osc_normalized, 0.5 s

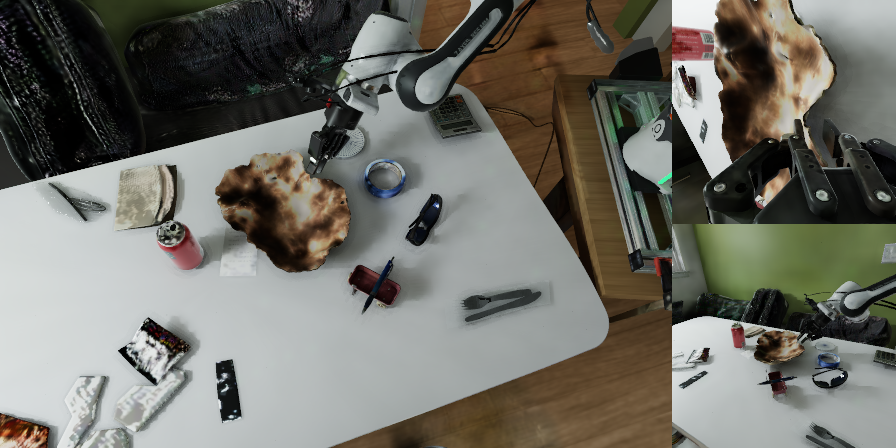R 760 64 64, 43 54 -73, -43 -59 -69, 27. Camera 674 623 881, 3 -46 -89, -100 -7 0

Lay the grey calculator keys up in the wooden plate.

[0.032, 0.056, -0.065, 0.007, -0.013, -0.010, 0.40]
